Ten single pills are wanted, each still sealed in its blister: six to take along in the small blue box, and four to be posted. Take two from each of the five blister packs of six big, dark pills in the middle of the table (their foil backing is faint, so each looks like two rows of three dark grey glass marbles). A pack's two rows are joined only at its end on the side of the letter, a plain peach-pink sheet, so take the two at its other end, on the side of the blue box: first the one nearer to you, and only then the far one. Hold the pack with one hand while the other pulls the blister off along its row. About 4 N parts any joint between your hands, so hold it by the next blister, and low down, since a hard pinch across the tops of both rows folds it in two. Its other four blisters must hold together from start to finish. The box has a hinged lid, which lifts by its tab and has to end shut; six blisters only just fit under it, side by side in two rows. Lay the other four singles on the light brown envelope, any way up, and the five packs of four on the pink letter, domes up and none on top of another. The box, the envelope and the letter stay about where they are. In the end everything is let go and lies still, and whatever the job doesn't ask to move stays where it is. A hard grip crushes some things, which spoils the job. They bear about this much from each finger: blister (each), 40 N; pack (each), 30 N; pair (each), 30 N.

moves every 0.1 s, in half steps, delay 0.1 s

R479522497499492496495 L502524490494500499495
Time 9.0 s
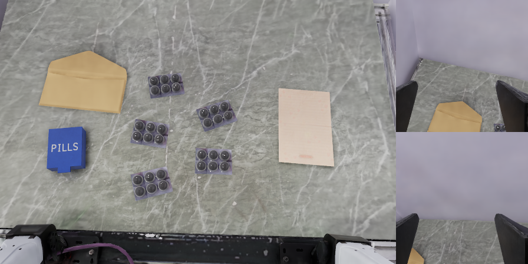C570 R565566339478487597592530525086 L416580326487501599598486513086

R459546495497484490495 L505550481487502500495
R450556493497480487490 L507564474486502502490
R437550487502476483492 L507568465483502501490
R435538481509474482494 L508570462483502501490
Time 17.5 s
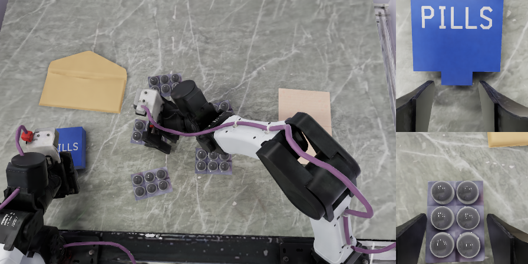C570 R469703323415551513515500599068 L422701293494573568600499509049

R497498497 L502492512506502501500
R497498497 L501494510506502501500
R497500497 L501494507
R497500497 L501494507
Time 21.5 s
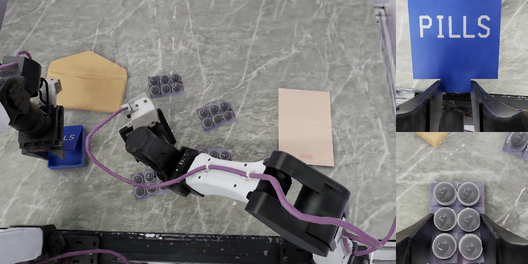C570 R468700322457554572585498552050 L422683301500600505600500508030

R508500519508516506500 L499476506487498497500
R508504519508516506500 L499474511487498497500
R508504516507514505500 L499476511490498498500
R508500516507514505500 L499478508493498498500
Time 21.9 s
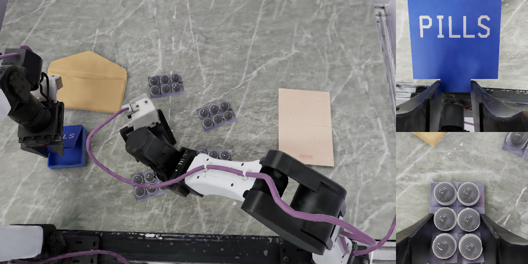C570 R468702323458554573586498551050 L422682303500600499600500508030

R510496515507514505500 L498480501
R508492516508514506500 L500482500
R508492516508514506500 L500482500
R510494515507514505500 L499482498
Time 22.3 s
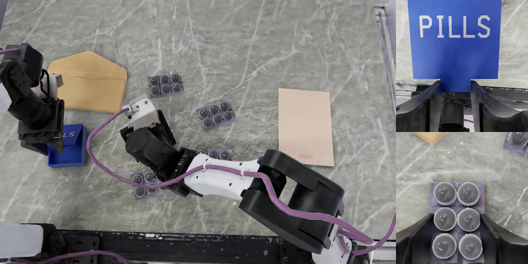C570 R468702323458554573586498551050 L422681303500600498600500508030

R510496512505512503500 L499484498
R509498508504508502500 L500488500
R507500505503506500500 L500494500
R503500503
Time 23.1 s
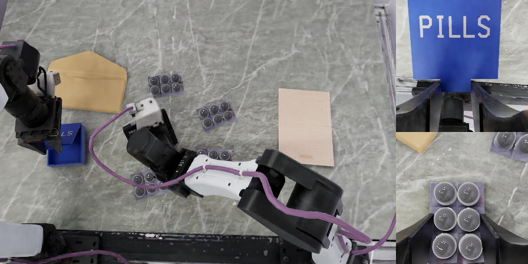C570 R470701325462551577589498545050 L421679303501600497600500509030

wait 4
L502506496
L504514492
L504514492502500499514
L504514492502500499513
L502514490500500500511
L501514489
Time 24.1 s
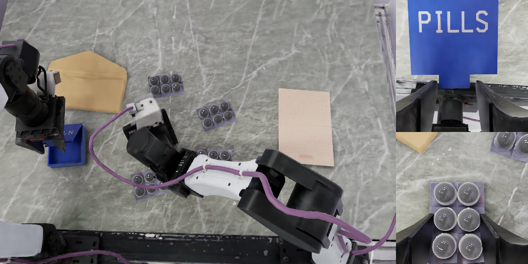C570 R470701325462551577589498545050 L422679304502600498600499509042

L500512487
L500510487
L500500484515500503500
L499494480531500503500
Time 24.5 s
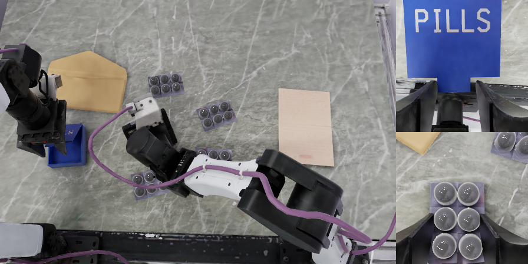C570 R470701325462550577589498545050 L422681302502600497600499509043

L498490476546500506500
L499490480552500506500
L501500489553500508500
L502510496553500508500
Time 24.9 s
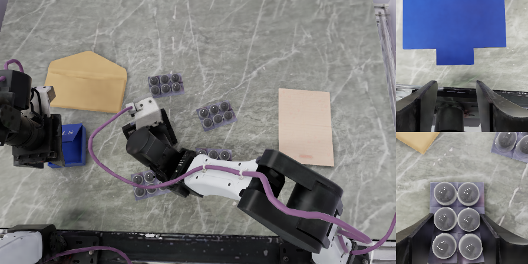C570 R470701325462551577589498545050 L422680295501599517600497508043

L499516506555498509495
L496516517555496509495
L495514528557494509490
L494514536557494509490
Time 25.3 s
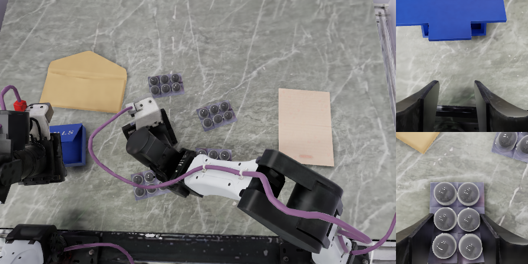C570 R470701325462551577589498545050 L423685291500590544600498506037

L493512542559494508490
L493508548558494507490
L492502553555492506490
L492496556551492505490
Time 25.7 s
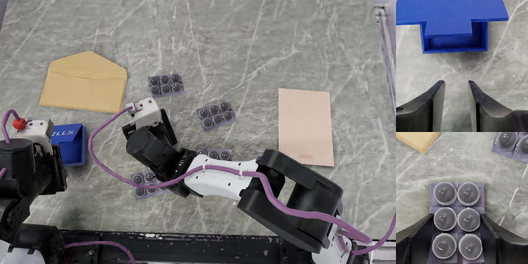C570 R470701325462551577589498545050 L423690292498577564600499505024

L492480559541494505490
L492464562534492503491
L491448567525494502493
L489446571518494503495
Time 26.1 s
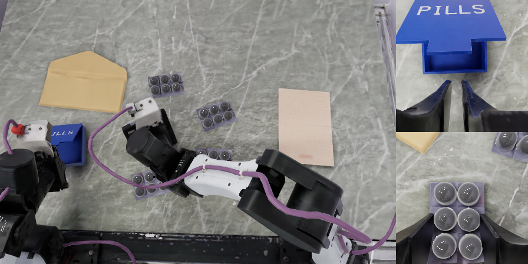C570 R470701325462551577589498546050 L423691297497566575600499506010

L488434588501496502495
L489410611493498501495
L490404631492500499500
L494422636490502498500
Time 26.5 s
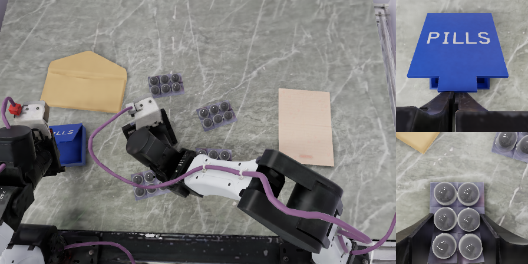C570 R470701325462551577589498546050 L421686306494572569600500509000

L496450605493504498500
L496466598490502498500
L496482595485502497505
L494500599477502498500
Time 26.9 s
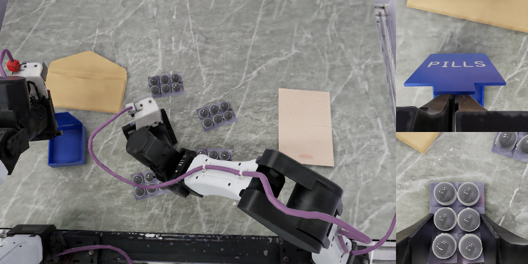C570 R470701325462551577589498546050 L420681320495579561600500509000

L491516599472502497500
L492532585470502499500
L493542576469502497500
L495540556475502498500
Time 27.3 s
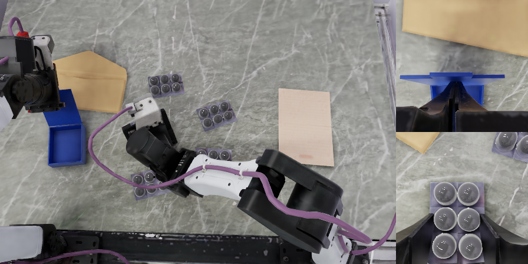C570 R470701325462551577589498546050 L419685333496588547600500509000

L496534542480502498500
L498492525490502498537
L498456520497502500537
L512430514497492497529
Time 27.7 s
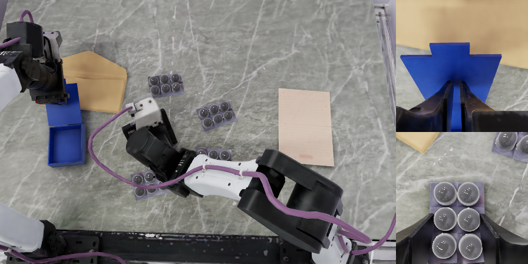C570 R470701325462551577589498546050 L419690338497593537600500509022

L526420507496480495500
L543434495492466494500
L555452485489454491500
L563472479487446490500
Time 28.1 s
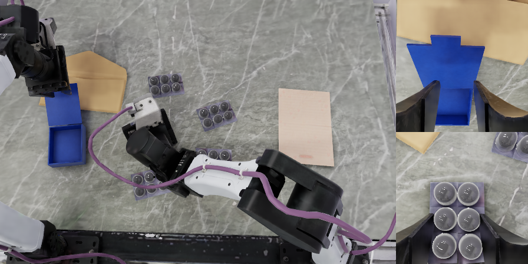C570 R470701325462551577589498546050 L422681339498594535599497516037

L560482478485440492500
L557486484486436493500
L558492488486436493500
L556500489484434493500
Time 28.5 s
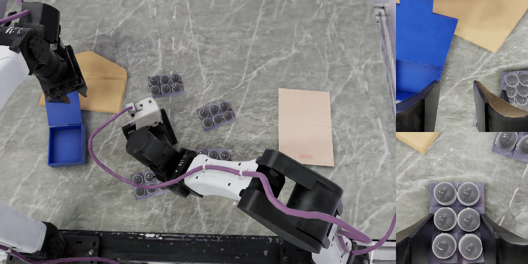C570 R470701325462551577589498546050 L433678334496596527592493539037

L557504487484434493500
L557502487485434494500
L558502488485436494500
L559502490485436494500
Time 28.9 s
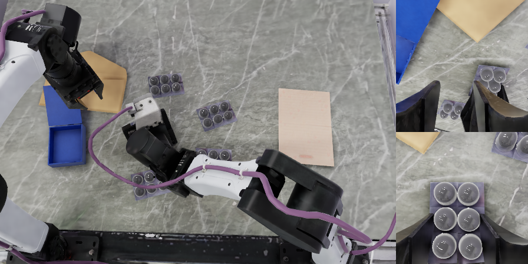C570 R470701325462551577589498546050 L442679332495598518578492563037

L559504490485436494500
L562506487484436493500
L565506484482436491500
L567508486484436490500
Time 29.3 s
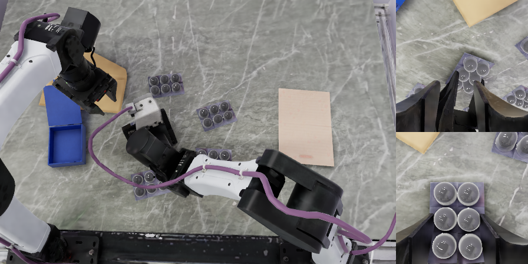C570 R470701325462551577589498546050 L451679329495599510558495582037

L568512485484436490500
L559526487486450493500
L548538489489466496500
L536548490490478501500
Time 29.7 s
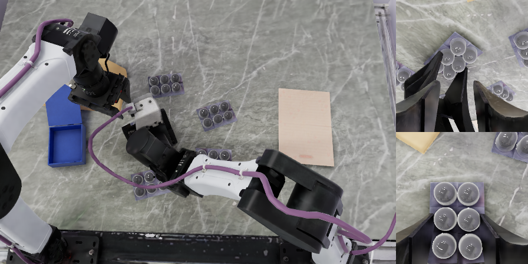C570 R470701325462551577589498546050 L460680328499600505536496593037

L526550491491486502500
L517548496494490502500
L512542498494494502500
L504540499495496504500
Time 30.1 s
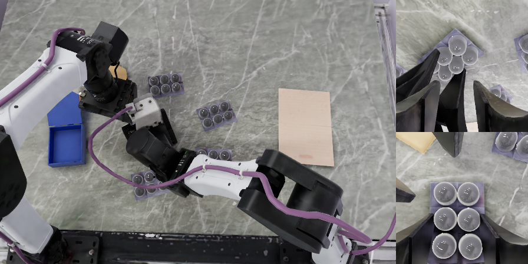C570 R470701325462551577589498546050 L464685327499600503530498595037

L504536499495498504500
L503536497495498504500
L505536496495498504500
L505538496495498504500
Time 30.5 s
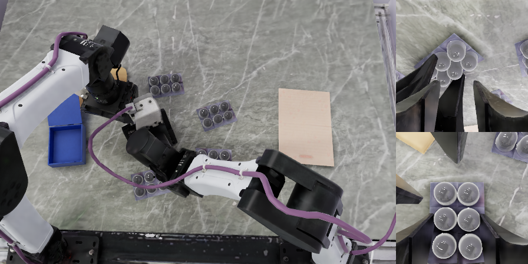C570 R470701325462551577589498546050 L464688327499600503529498596037

L503534495494498502500
L503528495494498502500
L505522496494498502500
L502518496494498505500
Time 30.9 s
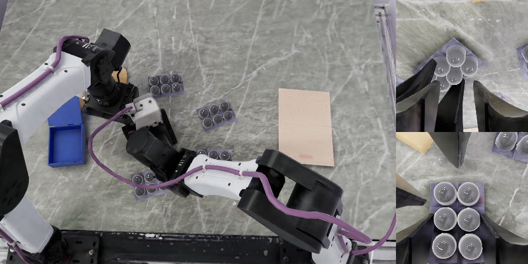C570 R470701325462551577589498546050 L464690327499600503529497596037

L501518494494498505500
L501516494495498504500
L502506496
hold
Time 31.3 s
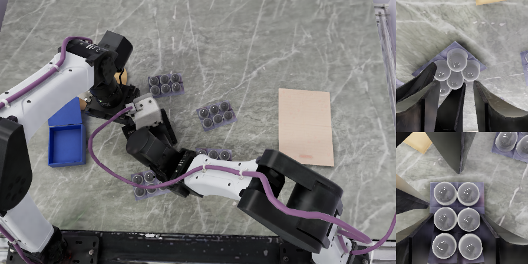C570 R470701325462551577589498546050 L464692327499600501528500596037

hold
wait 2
L499524498498502501500
L500546500
L500556500
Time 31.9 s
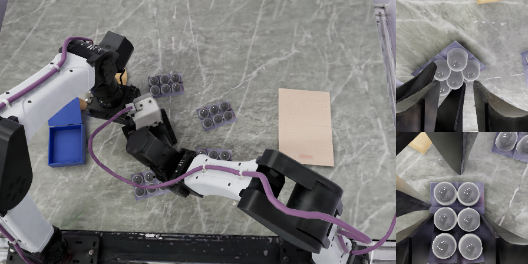C570 R470701325462551577589498546050 L464693327498600500528500596037

L500556503
L502536509
L502522509
L502512506
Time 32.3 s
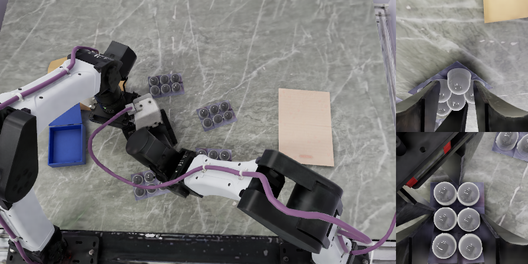C570 R470701325462551577589498546050 L464701326498600499528502596037

L501508504
L501504504
L500502503
hold
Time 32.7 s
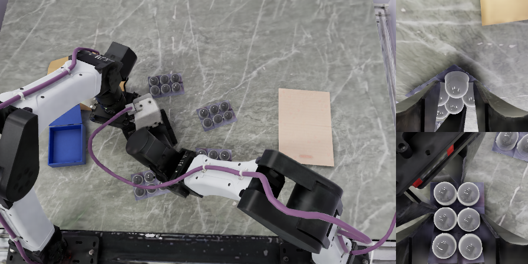C570 R470701325462551577589498546050 L464701327498600500528501596037

hold
L501502502500504500495
L501502502500504500495
L500502503500504500490
L500500503503502500490
L500498503503502500490
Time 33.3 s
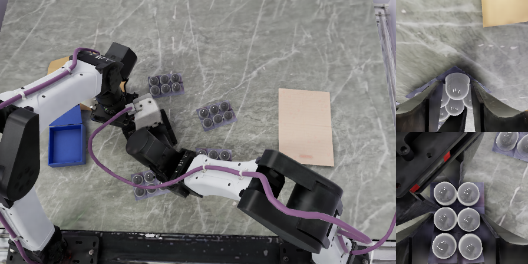C570 R470701325462551577589498546050 L464702326498600499528501596029

L500498503502502499490
L500498500500502500490
L500498500500502500495
L500498500500502500495
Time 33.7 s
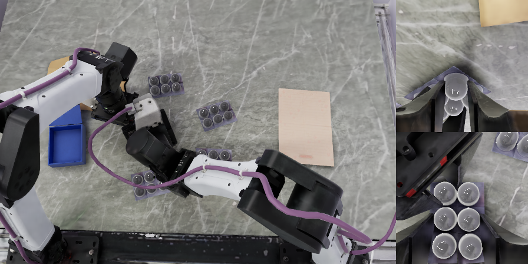C570 R470701325462551577589498546050 L465702327498600500529501596023

L500498500500500500495
L500498500500500500505
L497498505
L493498511
L490498519
L486496527
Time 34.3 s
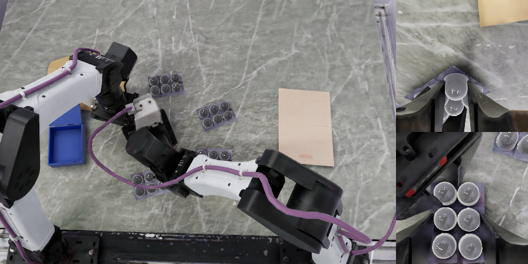C570 R470701325462551577589498546050 L465702327498600500529501596024

L484494534
L481492542
L469472541
L460452539507496502500
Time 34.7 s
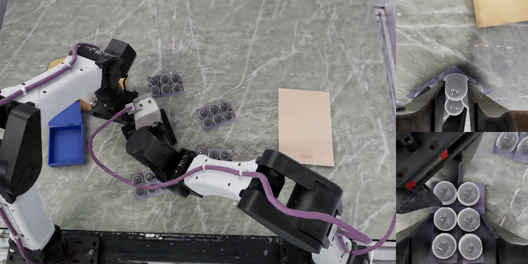C570 R469700325461550577589499546050 L464701328499600496532504595024

R506506498 L442438525508500501500
R509512495496500495500 L428426511510506499500
R515518493495500491500 L422420497508512501500
R512516493496500493500 L423420476506518498500
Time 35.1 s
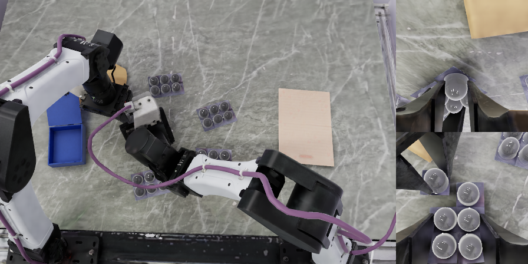C570 R468699325460548578589500546050 L457696330500600497532503595024

R510512494496500495500 L424432456502524499500
R507508496 L427446447499526498500
R506506498 L422456435495526497500
R503504497 L422462432495528497500
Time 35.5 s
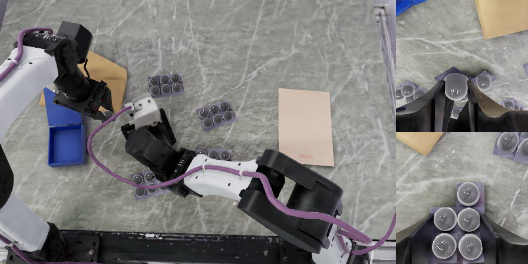C570 R469701325461551577589498546050 L447687326501600500542499591024

L428466433495528494500
L428472430495530494500
L431476427496530493500
L435482429496530493500
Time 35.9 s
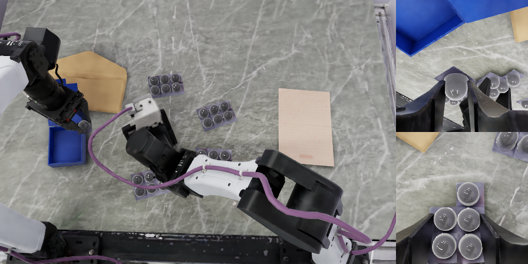C570 R470701325462551577589498546050 L435683318501600498552501585024

L458486447498522494500
L471502459498516494500
L481516469499508496500
L480526470499504496500
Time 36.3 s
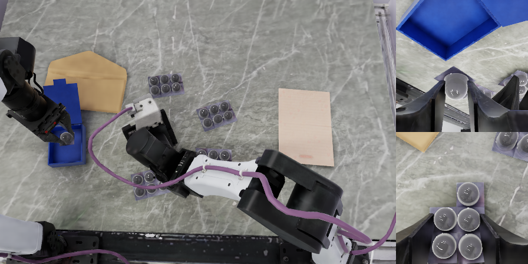C570 R470701325462551577589498546050 L427683311502600496561502579024

L483518483
L489514499507498496500
L495512507510498497500
L498514507509498498500
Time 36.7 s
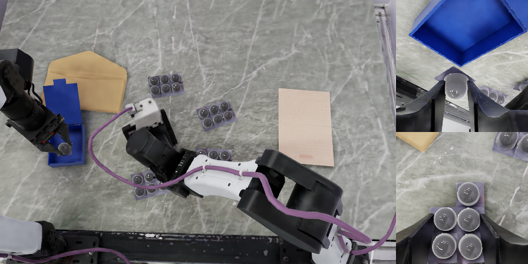C570 R470701325462551577589498546050 L425687307503600493563504578024

L499512506507496496500
L499512506507496496500
L499514506506496498500
L498516504505496496500
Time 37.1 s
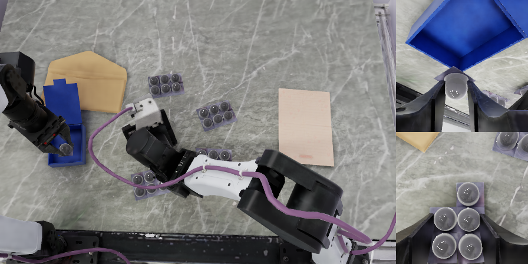C570 R470701324461551577589498546050 L425689307503600494563503577024

L499512506505496496500
L498508504505496496500
L500506503503494497500
L500504500502494496500
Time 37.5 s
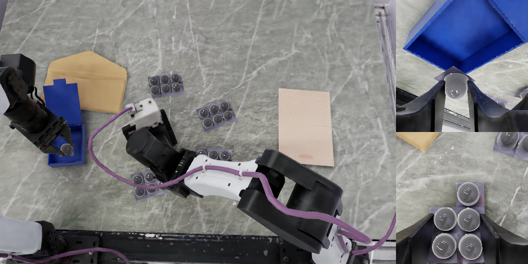C570 R470701324461551577589498546050 L425691307503600496564502577024

L500504500502494496500
L500502500502494496500
hold
hold
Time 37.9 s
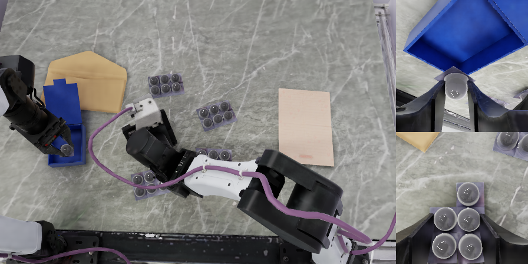C570 R470701324461551577589498546050 L425691307503600496563501578024

hold
hold
hold
hold
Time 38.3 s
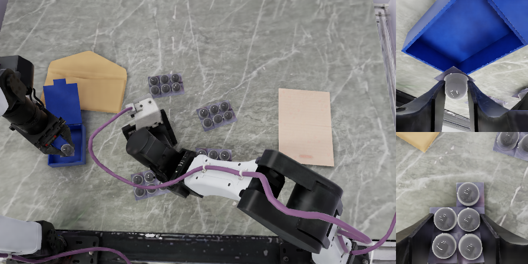C570 R469701324461551577589499546050 L425691307505600496562500578024

hold
L500506503
L499516506500496500500
L499524506
L499528506
L501536504
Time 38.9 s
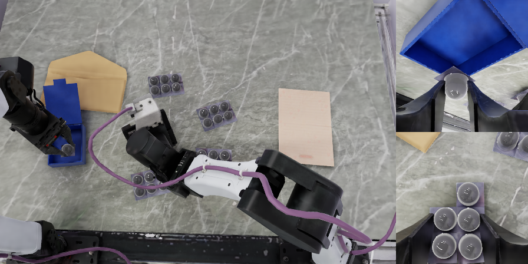C570 R469701324461551577589499546050 L425693308505600498561499579024

L500542503
L501546502
L500546503
L500540503
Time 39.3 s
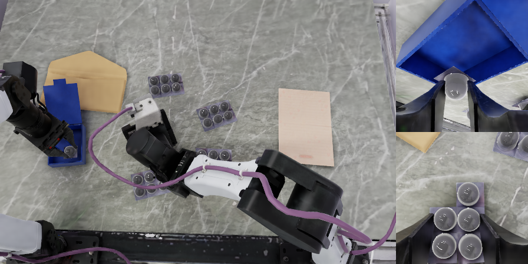C570 R469701324461551577589499546050 L425697307505600498561499579024

L500536503
L500526500
L500520497
L501516492
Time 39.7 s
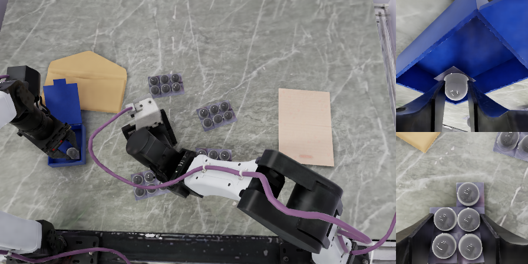C570 R469701324461551577589499546050 L425700308505600498561498579024

L501514489
L502512490
L501508494
L500506500
